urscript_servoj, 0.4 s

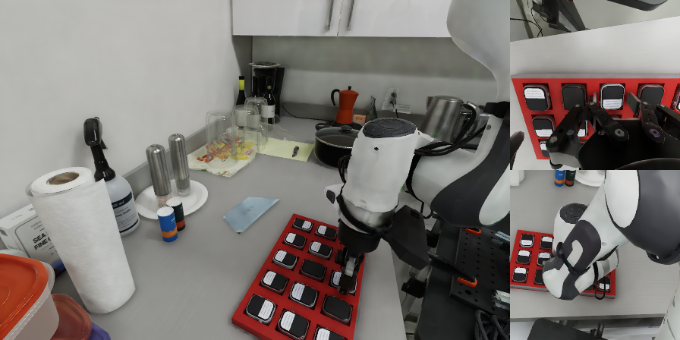R joints 27 22 5 -151 -24 172 42, 324 247 30, 0 0 -100, -23 97 0, 56. Camera 248 645 483, 56 -67 -48, -76 -65 2
servoj([0.4725, 0.3822, 0.0863, -2.6335, -0.4199, 2.9988, 0.7388])
rq_move(93)

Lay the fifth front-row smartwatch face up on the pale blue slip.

servoj([0.3585, 0.2573, 0.1981, -2.6788, -0.3440, 2.9154, 0.6566])
